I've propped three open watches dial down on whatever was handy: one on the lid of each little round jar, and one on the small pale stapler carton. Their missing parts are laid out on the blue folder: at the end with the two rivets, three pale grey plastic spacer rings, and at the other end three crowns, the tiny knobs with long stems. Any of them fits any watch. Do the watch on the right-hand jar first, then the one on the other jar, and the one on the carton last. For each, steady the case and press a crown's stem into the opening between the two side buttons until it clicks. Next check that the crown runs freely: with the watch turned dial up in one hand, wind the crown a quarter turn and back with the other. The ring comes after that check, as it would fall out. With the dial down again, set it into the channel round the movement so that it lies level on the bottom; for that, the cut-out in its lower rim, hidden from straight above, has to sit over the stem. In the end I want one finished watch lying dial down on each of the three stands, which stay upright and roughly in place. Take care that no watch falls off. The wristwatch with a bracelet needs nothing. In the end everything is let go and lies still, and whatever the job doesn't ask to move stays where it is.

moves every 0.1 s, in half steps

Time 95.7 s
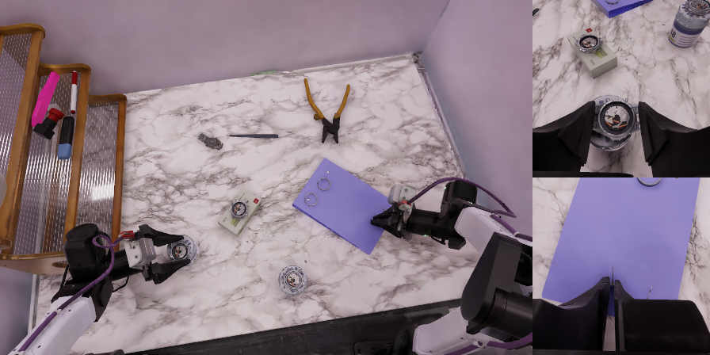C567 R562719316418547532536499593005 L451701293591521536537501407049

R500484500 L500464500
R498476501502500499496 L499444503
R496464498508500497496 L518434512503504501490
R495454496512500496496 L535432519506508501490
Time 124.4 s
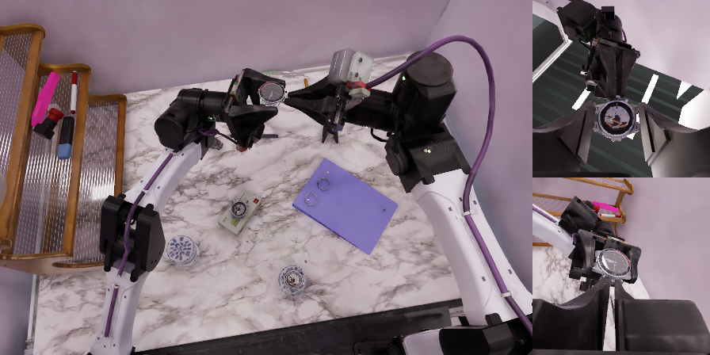C567 R505624340404503528526467591005 L503630340595480476525504597049

R498504501
R498504501
R497504502491500504496
R495504503480500506496
R496504508464500511496
R495504511451500514496
R496502512444500517496
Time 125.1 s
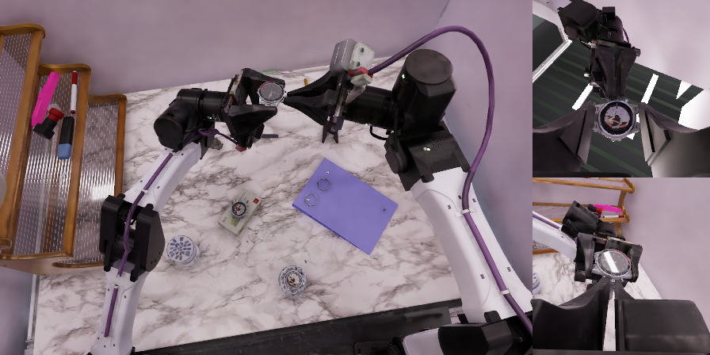C567 R504624340404502529528480594005 L502630341595480476525504597049

R498504511438500519496
R501504509435500518496
R500504507435498518496
R500504507435498518496
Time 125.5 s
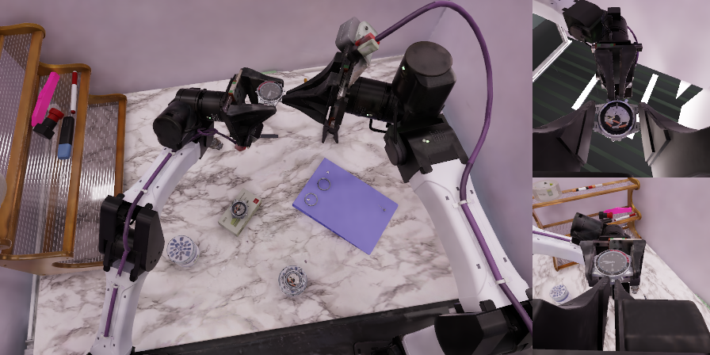C567 R504624341404502529530508595005 L502630341595480477524504597049

R500504507435498518496
R501504509433500519496
R501504509433500519496
R501504509433500519496
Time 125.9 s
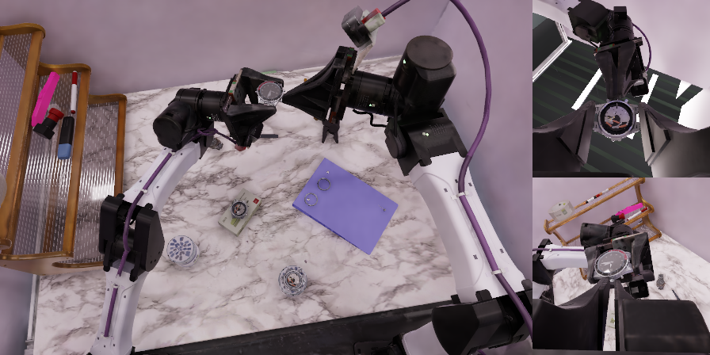C567 R504624341405502530529533590005 L502630341595480477524504597049

R501506509435498518496
R501506509435498518496
R500506507436496520496
R500506507436498520496
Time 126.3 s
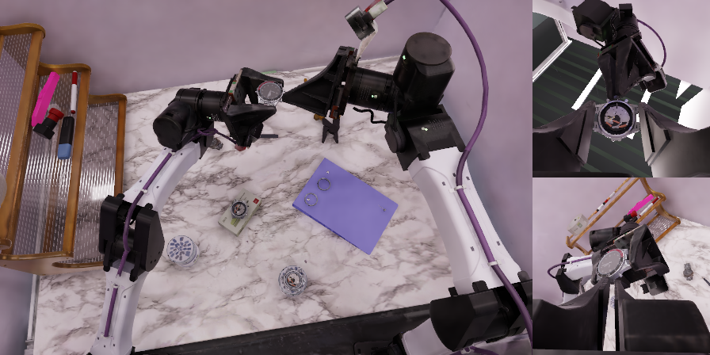C567 R504625342405503530525563574005 L502630341595480477524504597049

R500506507436498520496
R501506509436498520496
R501508509436498520496
R501508509438498519496
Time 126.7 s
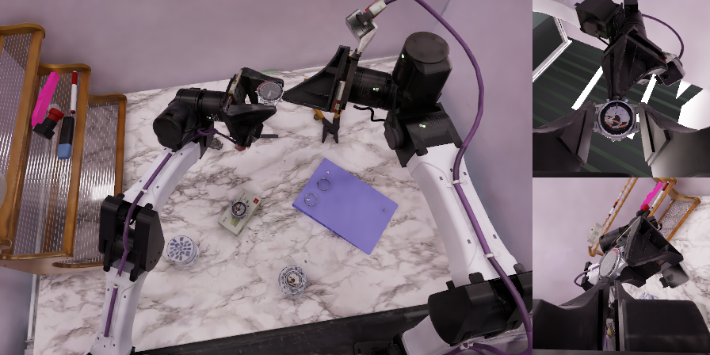C567 R504625342405503530519583552005 L502630341595480477524504597049

R502508506439498520496
R502508506445498519496
R502508506449498518496
R502506506465498512496
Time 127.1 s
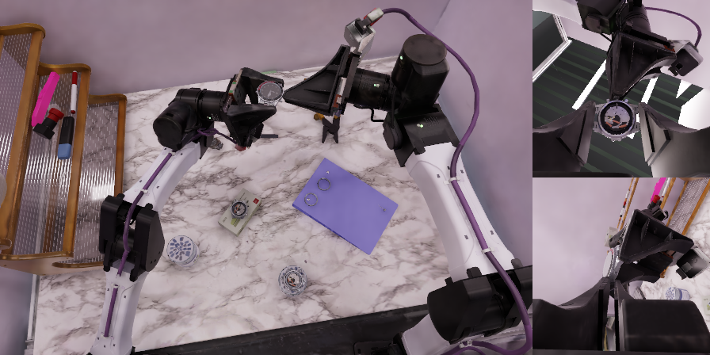C567 R504626342405503530513594532005 L502629341595480477524504597049

R500506507478498508496
R499506506499496503496
R498504504515496497496
R498504504532496493496
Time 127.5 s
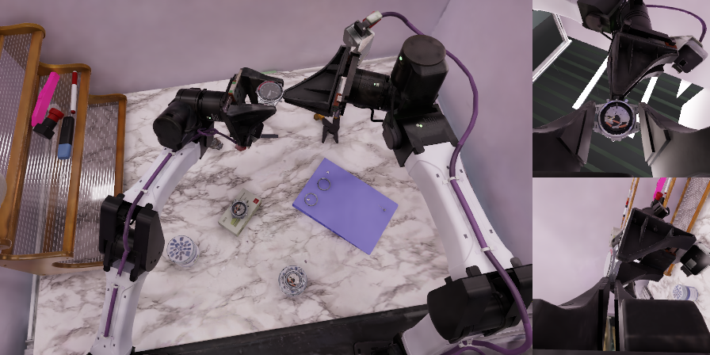C567 R504626342405503530511596527005 L502629341595480477524504597049

R498502504545496488496
R497500502556496486496
R497500502561496482496
R496500501562496481496
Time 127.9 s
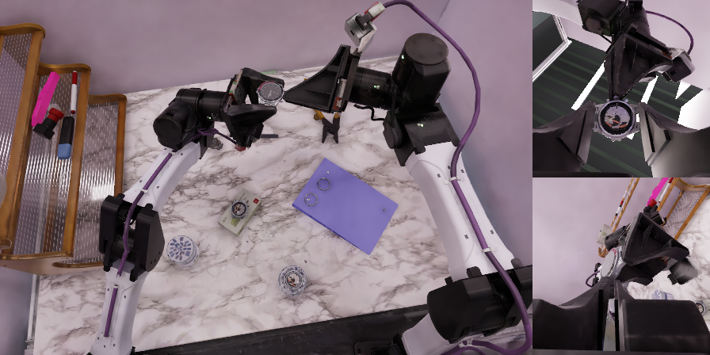C567 R505626342404502528516586548005 L502630341595480477525504597049

R496498498562498481496
R496498498562498481496
R495498496561500482496
R495498496560500481496
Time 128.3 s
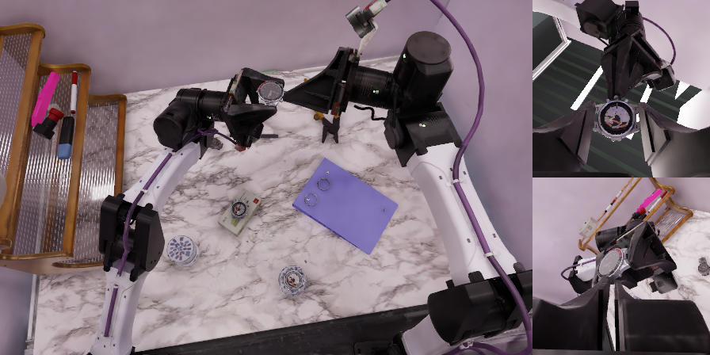C567 R505625342404501527521567571005 L502630341595481477525505597049

R495498496560500481496
R495500496560500481496
R495500496560502481496
R494500495560502481496
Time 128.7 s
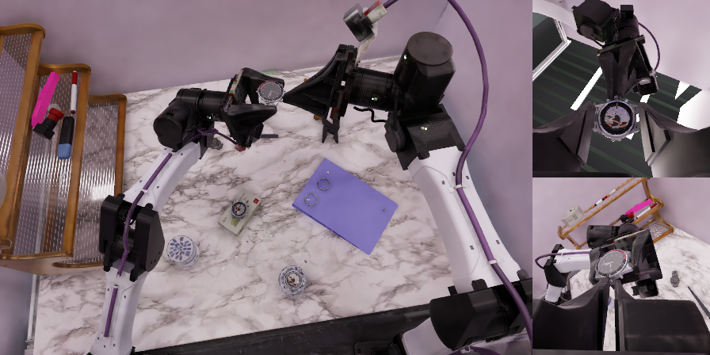C567 R504625342404502527525543587005 L502630341595480477525505597049

R494500495560502481496
R495502493561502482496
R497504495562502481496
R497504495562502481496
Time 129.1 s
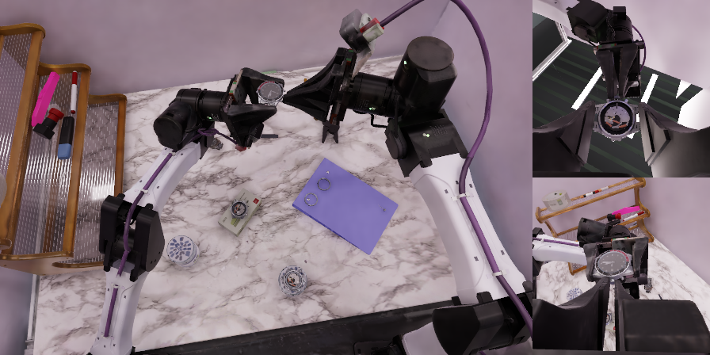C567 R504624341404502528527515595005 L502630341595480477525504597049

R495504496562500481496
R495506496561500482496
R495506496561500482496
R495506496556500483496
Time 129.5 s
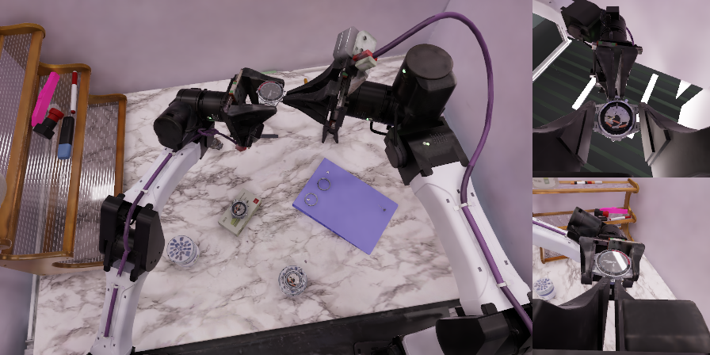C567 R504624341404502528527489596005 L502630341595480477525504597049

R496506498550500485496
R494506499534500489496
R494506499522500492496
R496506501512500496496
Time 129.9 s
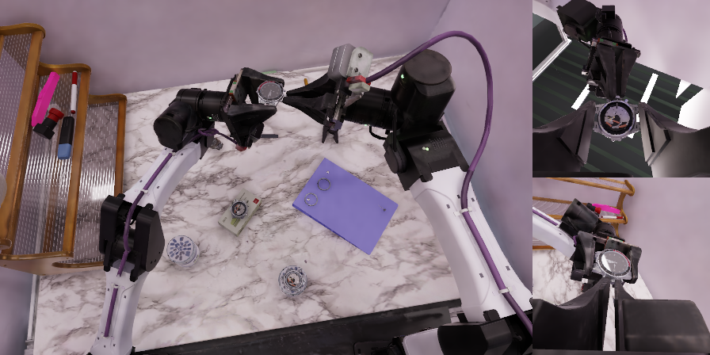C567 R504624340404502528526469592005 L502629341595480477524504597050

R496506501506500498496
R496506501
R496506501
R497506499
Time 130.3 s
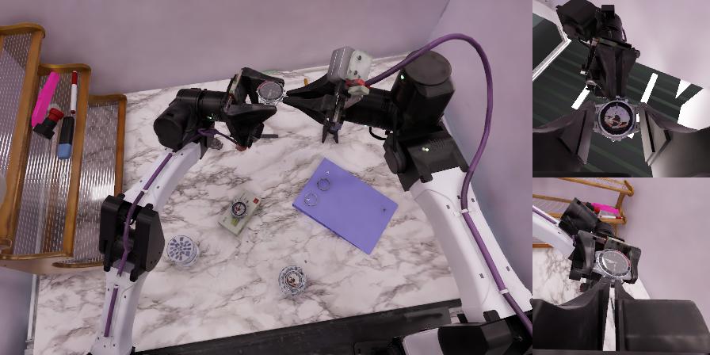C567 R504624340404502527525467591005 L502629341595480477524504597050

R497506499
R496506501
R496504501
R496504501
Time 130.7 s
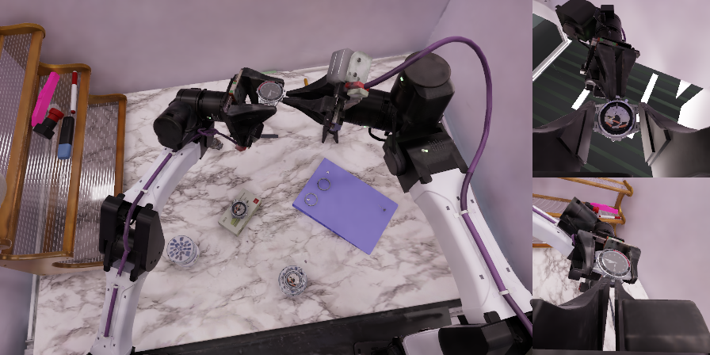C567 R504624340404502528526466591005 L502630341595480477525504597050

R497504499
R497504499
R497504499
R497504499
R497504499
R497504499
R498504501
R500504500
R500504500
R498504501
R499504498
R500504500499500498514
R500504500499500498514
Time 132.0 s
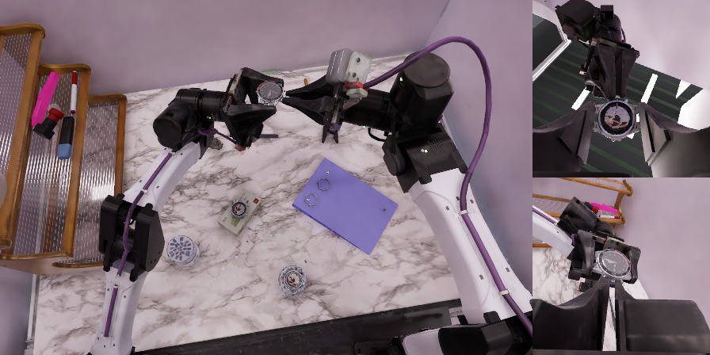C567 R504624341404502529526466590011 L502630341595481477525504597050

R500504500499500498512
R500504500 L499496503
R502504499 L498494504
L498494504
L498494504
L498494504
L498494504
R511504498 L498494504
R519504496 L498494504
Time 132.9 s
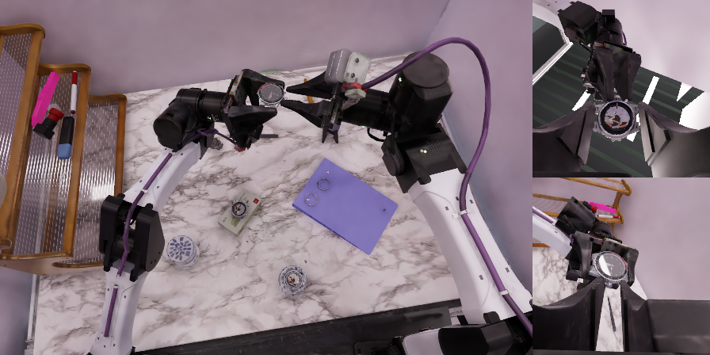C567 R504624341404502529527465590018 L502630340595482476525504597049

R542504490 L497494502496500498490
R562502484 L495494503492500498490
R570504478494502502500 L490500507478498503490
R575498475492506503500 L481506511467496506490
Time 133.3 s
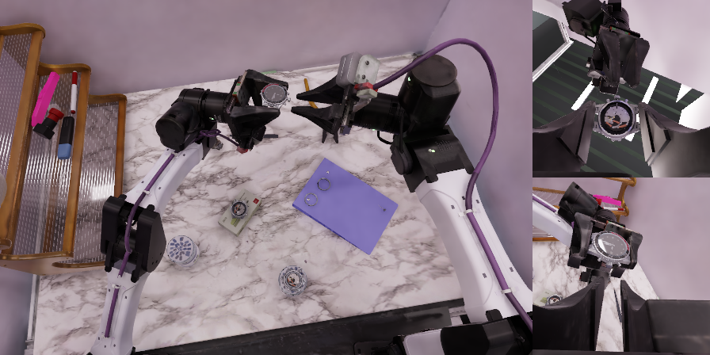C567 R509629340404505528526471592018 L504631340595481475527508596050

R558490472486510505530 L470512506456494511490
R541490474477514506530 L462498495452494511490
R527502479466518507522 L454486483449492511490
R521516485459524507500 L450482481449492511490
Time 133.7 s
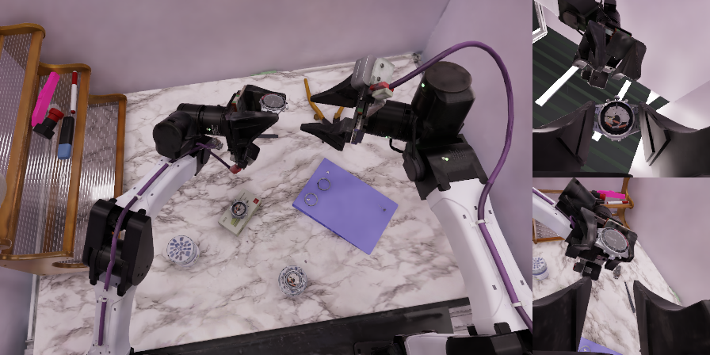C567 R513631337405508530528483594048 L502634337596482480525534591050

R523524491454528507500 L447494483446492510490
R524524496453532506500 L445508491445490511490
R524520496454532507500 L442522497440490512490
R523518494454534507500 L440528498438488512490
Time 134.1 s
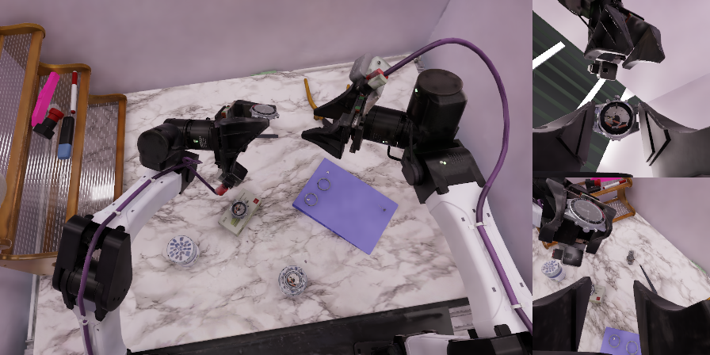C567 R515639337409516538540508591048 L498635333598483486521557580050

R522520492454534507500 L439526493436490510490
R520520494456534506500 L439526489438488509490
R518520495457534508500 L439528486438490509490
R519522496459534507500 L439534486438488509490
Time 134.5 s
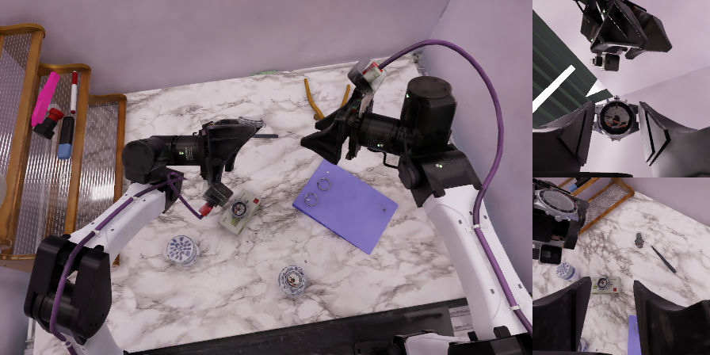C567 R516645336413524544549528583048 L493637330599484493517575564050

R521522495459536507500 L440538483437488507490
R522518497460538506500 L440544483435488508490
R520518498460538506500 L440548480434488507490
R519520496460538506500 L439550482436488506490
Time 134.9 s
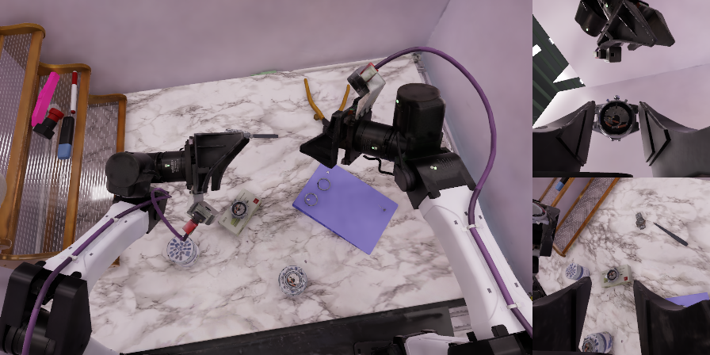C567 R517653335420536549560548564048 L486641325599487502511592538050

R520520498462540505500 L439554479435488504490
R522526500461540503500 L441556478433488502490
R522526500461542503500 L441560475433488502490
R521528502461542503500 L442560472432488501490
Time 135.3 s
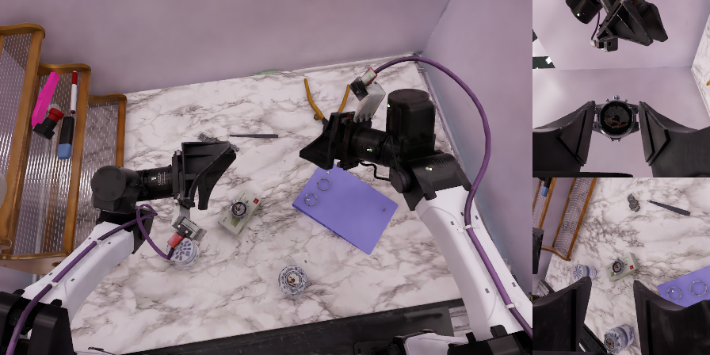C567 R518659333428547551568560542048 L480646322599489511509599511050

R521532505461542503500 L442562472434488499490
R522538507461542500500 L443566471434488499490
R520544508461544500500 L445570470433488498490
R520548511460546498500 L446572467433488498490
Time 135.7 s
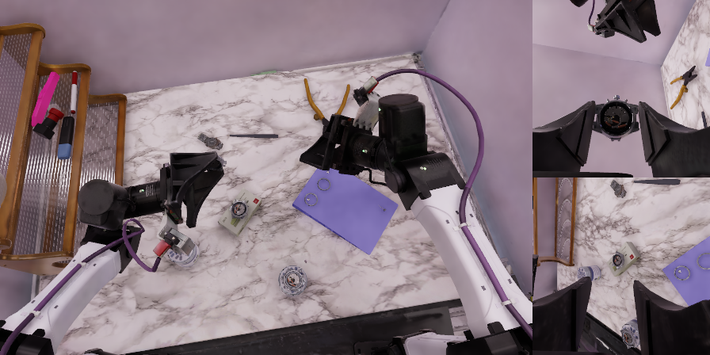C567 R519665331437558551574565517048 L474652318598493520511598484050

R520546511462546497500 L446572464432486496490
R520548511462548497500 L446574464433486495490
R521546512462548495500 L448576463432486493490
R521542512467548494500 L449578462432486493490
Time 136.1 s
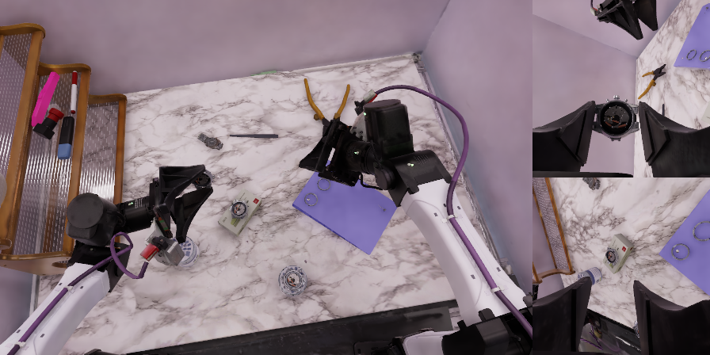C567 R520673330446569548576564493048 L469657314596496528515591462050

R522540514467550491500 L452580463433486491490
R521534517472550490500 L454580459433486491490
R523532518473552489500 L456580457433486488490
R521528520475552488500 L456582457433486488490
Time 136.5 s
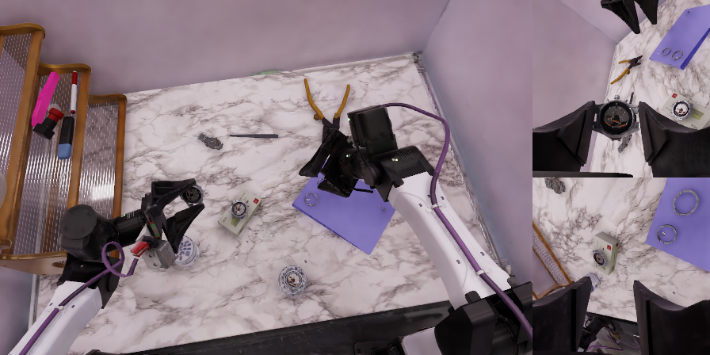C567 R521683328460583539576554463048 L463665310593502537524574437050

R522530521478554486500 L458580456435486487490
R522532521479554483500 L459580455435486487490
R524534520479554480500 L461580454435484484490
R524536520480554478500 L465580453435484484490
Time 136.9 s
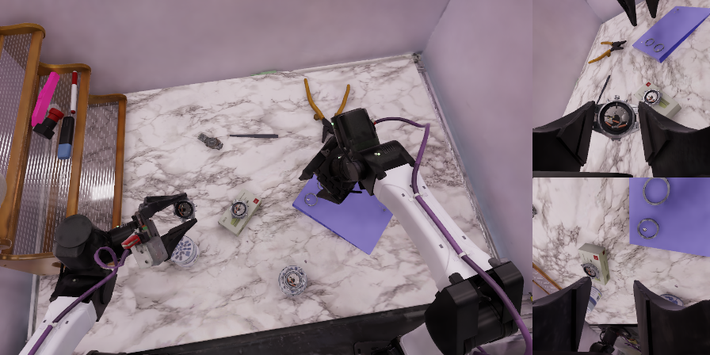C567 R521690327473591532571541443048 L458672306590507544533556424050

R526536521483554475500 L465582453437484483490
R527538518483554473500 L468580454437484483490
R529540517487554470500 L468580454438484480490
R531542517489554466500 L471578452438484480490
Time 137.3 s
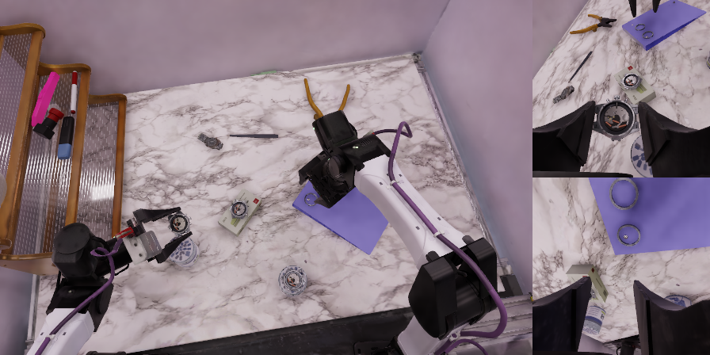C567 R522700326493597522561522424048 L453681302585515551546529416050

R531542517493550466500 L475578454443486481490
R531538517496546466500 L480574458453488484490
R531524520500538471500 L485564464464492486490
R529516521504530478500 L490556471475496488490
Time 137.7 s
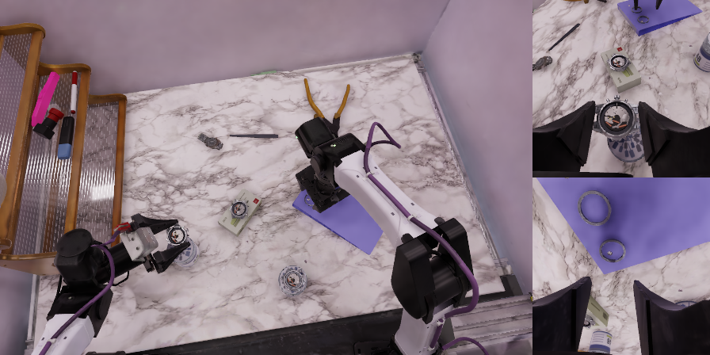C567 R523708325509599514550507414048 L451689299582521554553509416050

R528510522507524483500 L493546476483500490490
R525508522510520486500 L495542479489502491490
R522510521509516489500 L495534482493502493490
R520514518508514490500 L496528483498502494490
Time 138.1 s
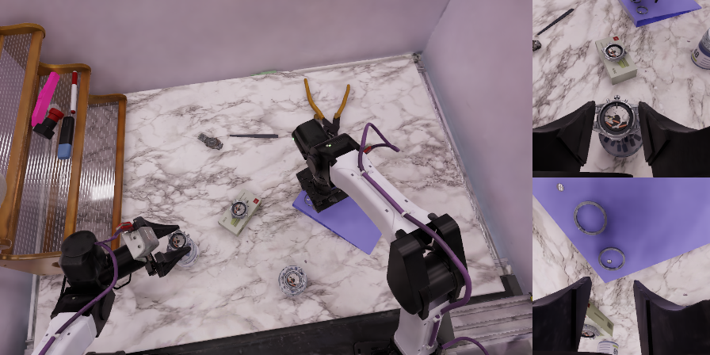C567 R524710326514598514545506411048 L450694298581523554555501416050

R520510518508512490500 L494520485
R520514515506510491500 L496522483501504494490
R520516515506508491500 L497522485501504494490
R520514515507508493500 L497522485501504494490
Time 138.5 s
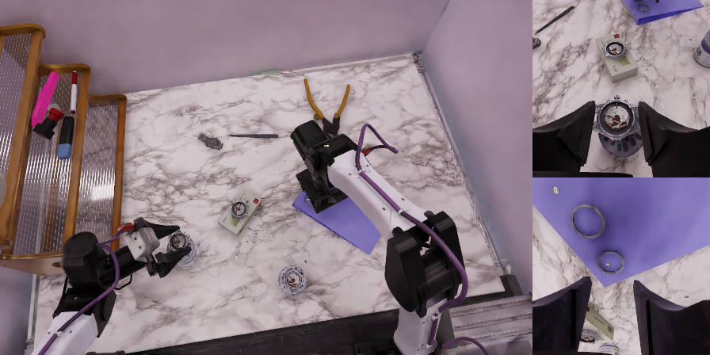C567 R524711326515598513544505410048 L450696298581523554555501417050

R520512515507508493500 L496518483501504494490
R519508516508508494500 L496512483501504494490
R518504519510508493500 L496510483502504496490
R517504517508508494500 L497510482501506494490
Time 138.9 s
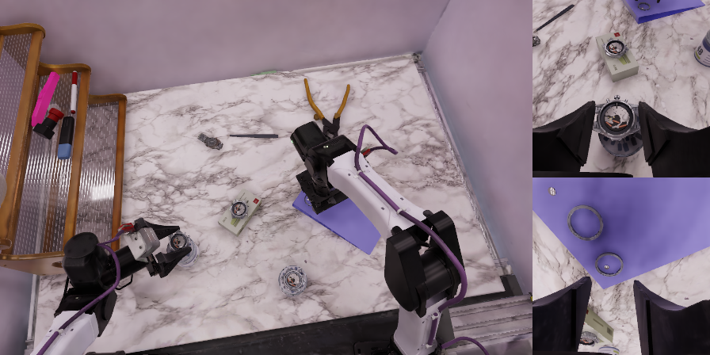C567 R524713326516598513544505410048 L450697298581523555556501417050

R519504516508508494500 L497510482501506494490
R517502515508506494500 L500508483501506494490
R514500513507506495500 L505502487502508496490
R508498509 L508496490502508496490
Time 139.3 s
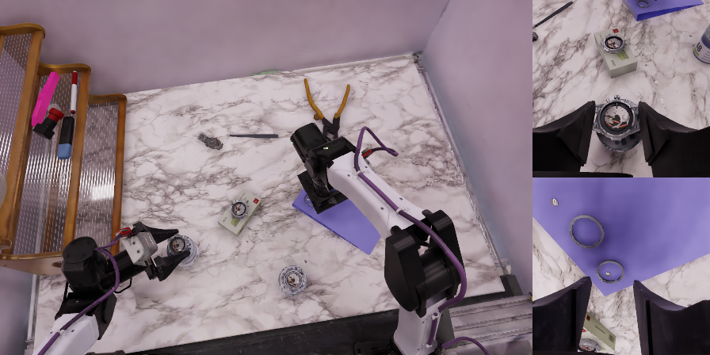C567 R525714327519597515542506410048 L449698297581522554555501417050

R505496507 L505496494
R502496503 L503498498
R501496502
R502496499
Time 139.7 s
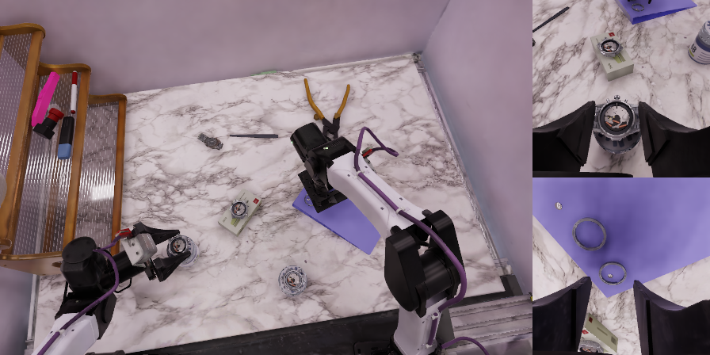C567 R525714328519597516542507409048 L450698296583520552553501415050

R502496499
R502496499
hold
hold
R499496498
R499496498
R499496498
R499496498
hold
R499496498
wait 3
R497502499 L498504501
R497506502 L498504501
R497512502 L498508501
R497518502 L498510501
